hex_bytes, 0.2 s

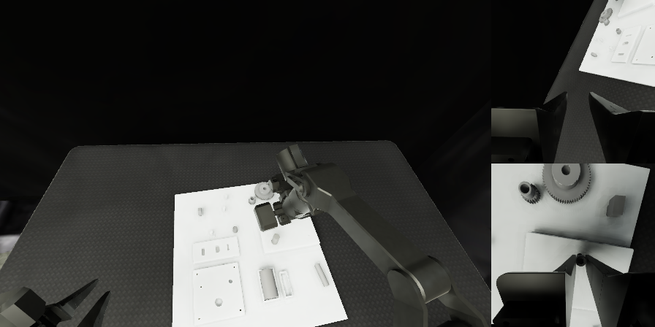R 127 559 260, -6 98 19, 95 -1 32, 10. L -226 416 55, 14 45 88, 46 76 -46, 27. Camera 602, 2 79 62, 100 -3 0

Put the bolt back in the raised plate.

7FE80083F800800800EE8800800800800800800B13
